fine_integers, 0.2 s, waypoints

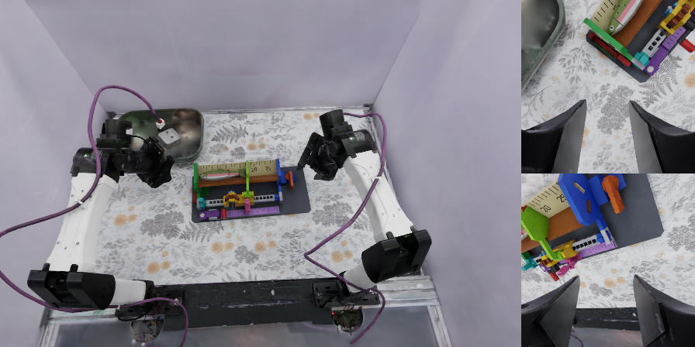R 331 -195 226, 39 17 -90, -38 -87 -33, 59. L 327 229 253, 44 -44 -78, -76 -65 -6, 45. Camera -81 -27 966, 48 -3 -88, -4 -100 1
33077,-19496,22623,-27557,6489,-5098,5903,32714,22946,25311,25058,-11839,9075,4516

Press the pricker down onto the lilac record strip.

33207,-19487,22848,-27525,6513,-5241,5960,32726,22948,25307,25058,-11839,9074,4604
